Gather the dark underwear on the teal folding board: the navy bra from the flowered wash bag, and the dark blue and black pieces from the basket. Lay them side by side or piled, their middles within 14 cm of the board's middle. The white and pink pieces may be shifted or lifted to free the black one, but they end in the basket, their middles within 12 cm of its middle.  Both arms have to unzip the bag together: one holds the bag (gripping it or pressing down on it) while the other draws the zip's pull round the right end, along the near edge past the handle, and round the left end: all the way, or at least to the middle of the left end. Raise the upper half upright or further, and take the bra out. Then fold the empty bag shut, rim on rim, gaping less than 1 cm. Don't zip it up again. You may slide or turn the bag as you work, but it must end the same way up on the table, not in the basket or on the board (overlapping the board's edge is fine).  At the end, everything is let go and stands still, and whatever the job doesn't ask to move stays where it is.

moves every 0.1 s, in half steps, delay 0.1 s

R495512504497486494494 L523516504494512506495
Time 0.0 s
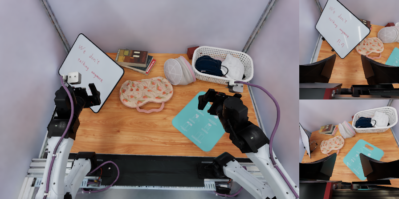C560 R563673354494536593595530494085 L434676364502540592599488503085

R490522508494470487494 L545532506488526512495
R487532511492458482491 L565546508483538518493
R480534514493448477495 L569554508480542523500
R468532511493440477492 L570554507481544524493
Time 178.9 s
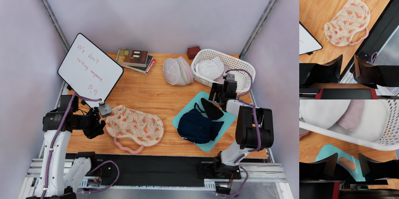C560 R598733394519566573597501474076 L451696325553579531550500414037

R516490521511504497500
R515484518511504497500
R514484515510504499500
R513486513508504498500
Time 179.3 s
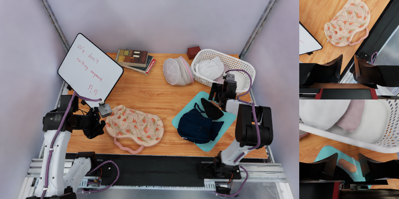C560 R599734395519565573596501474076 L451696325553579531550500414037

R512486512508504498500
R510488511505504499500
R511490509505504499500
R508492507
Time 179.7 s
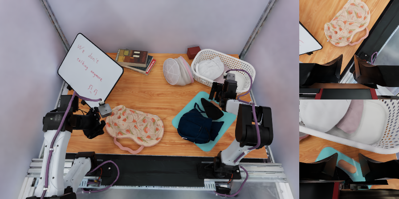C560 R599733396520564575596501473076 L451696325553579531550500414037

R506494506
R502494504
R501496503
hold
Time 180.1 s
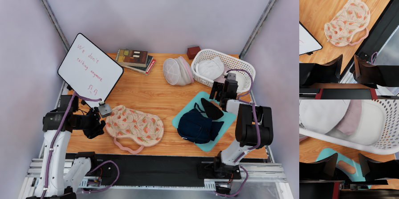C560 R600733396521563575596501472076 L451696325553579531550500414037

hold
hold
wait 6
R509498517
R517500531
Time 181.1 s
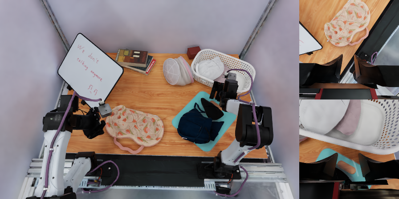C560 R600732397521562575596501472076 L451696325553579531550500414037

R524502537
R528506535
R528506531
R526504531
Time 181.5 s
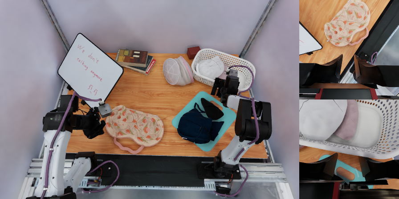C560 R604732403523562575595501469076 L451696325553579531550500414037

R523504532497494501500
R522504534497492501500
R518504532498492499500
R514504527498492499500
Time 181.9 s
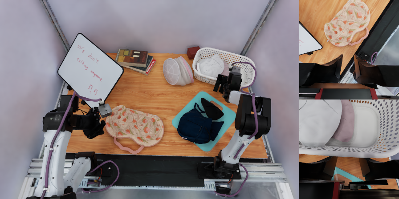C560 R609732409525562575595502468076 L451696325553579531550500414037

R511504520498492499500
R506502513497490501500
R505502512497490501500
R506502510497492501500
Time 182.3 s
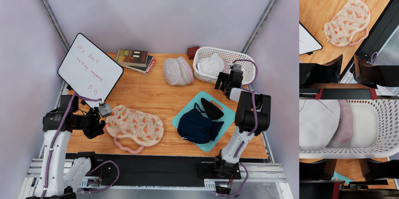C560 R611733412524562575595502468076 L451696325553579531550500414037

R508504514498492499500
R510502515498494499500
R510502515498494499500
R507502509
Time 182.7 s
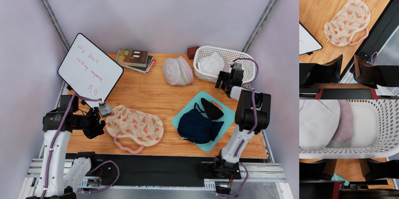C560 R612733414523562575595502469076 L451696325553579531550500414037

R503500506
R501498503500494500500
R501498503500494500500
R501498503500494500500
R500498504503494499500
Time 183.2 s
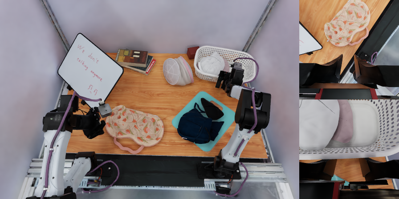C560 R612733415523563574595501469076 L451696325553579531550500414037

R501498503
hold
hold
hold
